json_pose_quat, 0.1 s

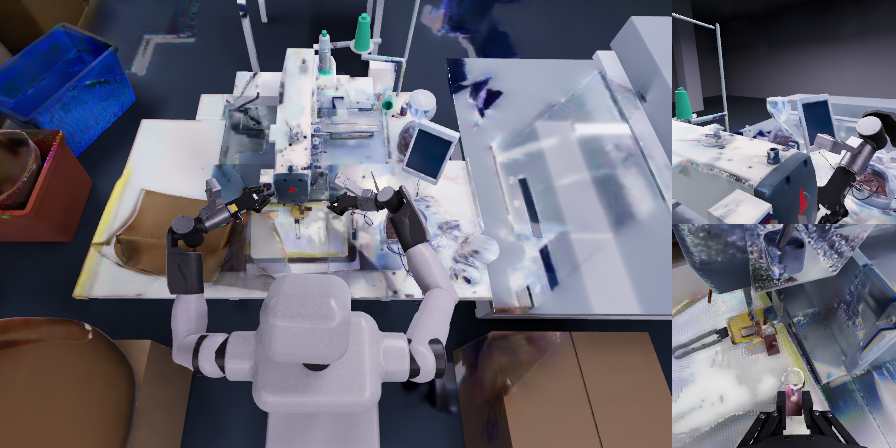R 557 -19 50, 27 72 -64, 93 -36 0, 15. L 496 173 231, 58 -81 -9, -81 -58 0, 19. Camera -109 -28 1208, 45 -1 -89, 1 -100 1
{"right": {"position": [0.557, -0.019, 0.050], "rotation": [0.241, -0.746, -0.514, -0.348], "gripper": 0.015}, "left": {"position": [0.496, 0.173, 0.231], "rotation": [0.309, 0.656, -0.338, 0.600], "gripper": 0.019}}

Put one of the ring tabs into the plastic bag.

{"right": {"position": [0.555, -0.079, 0.051], "rotation": [0.233, -0.751, -0.517, -0.338], "gripper": 0.000}, "left": {"gripper": 0.020}}
